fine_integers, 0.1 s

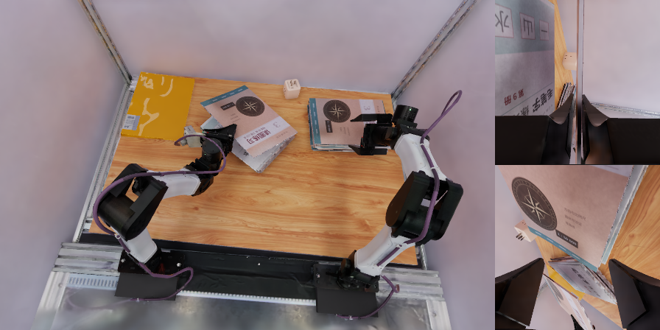R 472 -341 120, 57 15 -81, -81 -6 -58, 83. L 440 90 146, 97 -6 -24, 23 -10 97, 5. Camera -42 17 921, 41 1 -91, 7 -100 2
47239,-34142,12016,-19168,17241,-4522,8332,43994,9046,14634,14880,12761,11052,529

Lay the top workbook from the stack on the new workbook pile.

45609,-35279,9449,-19920,18685,-3796,8432,44412,9469,14838,14427,13201,12239,0
